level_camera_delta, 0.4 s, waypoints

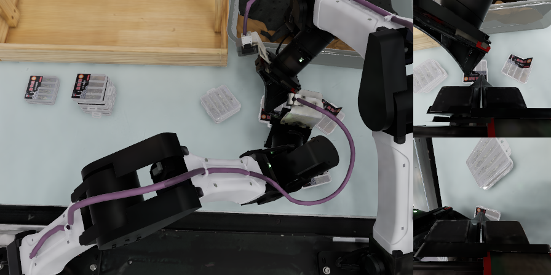R 129 679 338, -61 69 -39, 3 51 86, 0. L 162 681 307, 17 32 93, 98 5 -19, 0. Camera 708, -1 93 36, 100 1 0

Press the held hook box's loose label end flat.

R507451502505500502500 L496516495497503504500
